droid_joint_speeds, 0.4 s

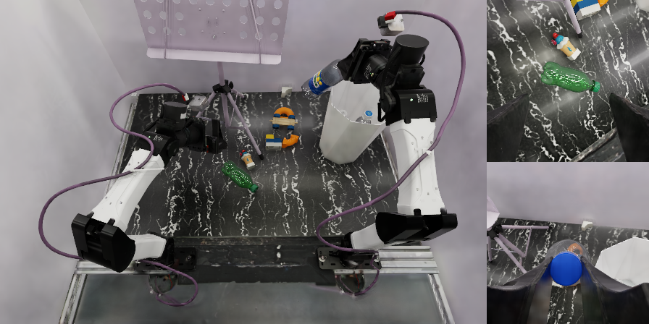R joints 2 85 109 -36 -13 9, 415 -240 466, 94 27 -19, 23 -95 -19, 29. L joints -20 73 69 -35 18 -10, 316 140 243, 60 -52 -61, -41 -85 33, 92. Camera -182 25 950, 51 2 -86, 0 -100 -2

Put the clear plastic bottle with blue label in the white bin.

[-0.54, -0.19, 0.09, -0.31, 0.04, -0.24, 1.00, 0.00, -0.01, 0.02, -0.02, -0.01, 0.01, 0.00]
